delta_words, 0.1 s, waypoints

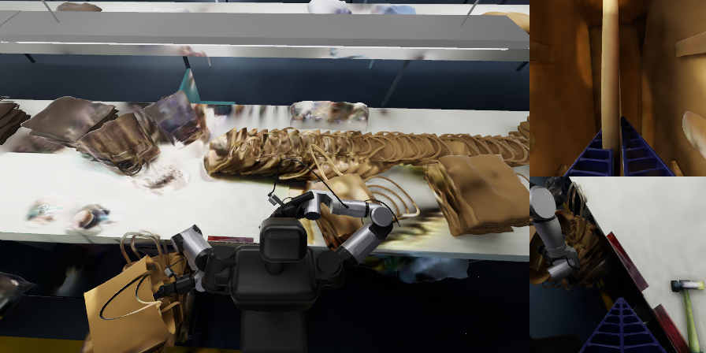R -10 1040 384, -76 65 3, 47 51 72, 0. L -597 1242 50, -95 4 -30, 4 100 1, 10. Camera 1292, -1 85 53, 100 1 0

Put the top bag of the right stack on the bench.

R right 0 tipaway 0 L down 8 away 1 tipaway 0 close 10
